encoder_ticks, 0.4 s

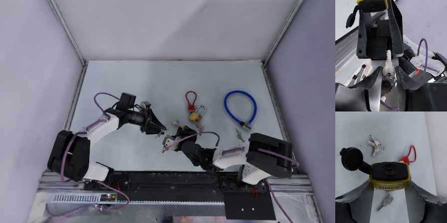R joints 71 87 23 37 40 -42, 227 -42 77, 83 43 -35, 50 -30 81, 44. L joints -21 80 43 -17 59 -64, 196 57 165, -3 -91 -40, 40 -38 84, 19. Camera -186 26 966, 51 1 -86, 1 -100 0
2860,3042,2306,2467,2500,1576,44,1812,2960,2539,1851,2723,1317,19

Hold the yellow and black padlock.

2869,3047,2300,2640,2528,1470,0,1789,2987,2535,1955,2683,1260,0
